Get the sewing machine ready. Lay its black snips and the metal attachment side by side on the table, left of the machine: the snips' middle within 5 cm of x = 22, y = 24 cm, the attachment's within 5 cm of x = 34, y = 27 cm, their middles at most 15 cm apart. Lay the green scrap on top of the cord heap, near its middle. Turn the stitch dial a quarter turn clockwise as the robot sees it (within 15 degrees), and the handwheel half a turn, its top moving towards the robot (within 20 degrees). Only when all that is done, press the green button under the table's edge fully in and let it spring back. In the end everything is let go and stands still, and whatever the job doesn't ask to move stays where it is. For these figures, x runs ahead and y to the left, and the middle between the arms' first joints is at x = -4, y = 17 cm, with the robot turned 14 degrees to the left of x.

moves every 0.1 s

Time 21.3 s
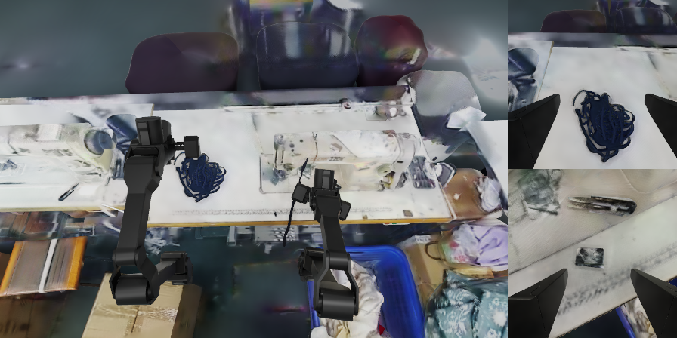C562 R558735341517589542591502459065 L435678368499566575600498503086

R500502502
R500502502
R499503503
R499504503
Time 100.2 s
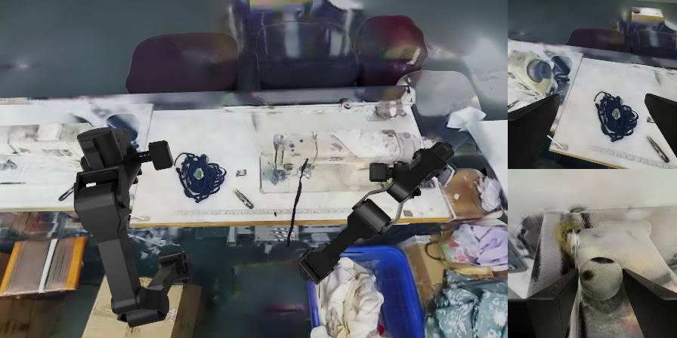C562 R611721360493590544400493499043 L424647342484558580598498520086

R498502499497500504500
R498503500
R498503500
R498502500
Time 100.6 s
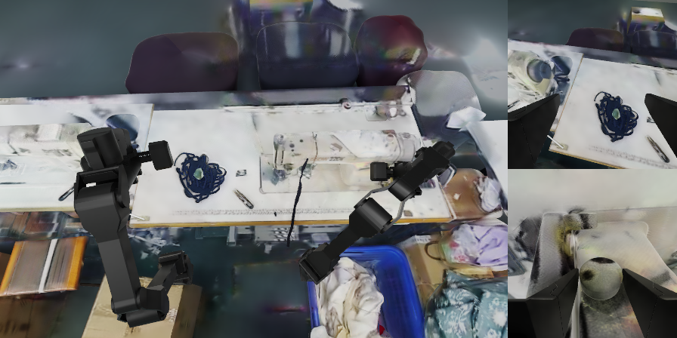C562 R611721360491590542400490499043 L424647342484558580598498520086

R499502499
R499502499
R498503500
R498503500
R498503499
R499503499
R499503499
R498502500
R498502500
R499503499
R499503499500500501514
R498503499500500501507
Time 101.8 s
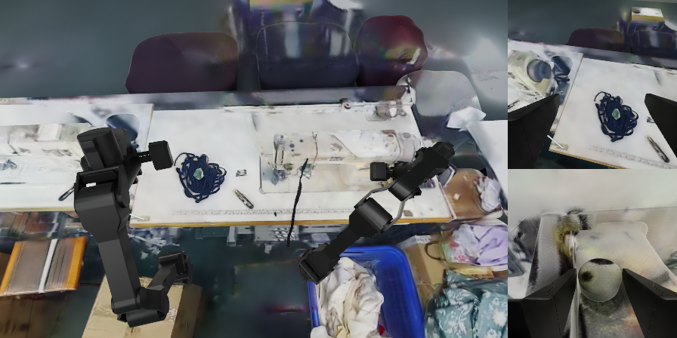C562 R610722360490590542401489499046 L424647342484558580598498520086

R498503499
R500498500500500500494
R500498501
hold
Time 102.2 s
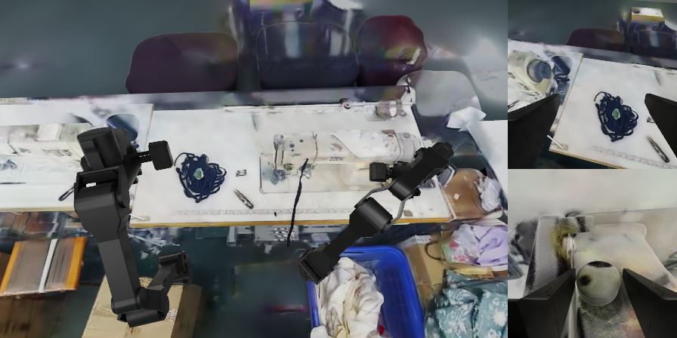C562 R610722360489591541401488499048 L424647342484558580598498520086

hold
hold
R501493491500498499500
R503486482500497497500
R511482485501492492485
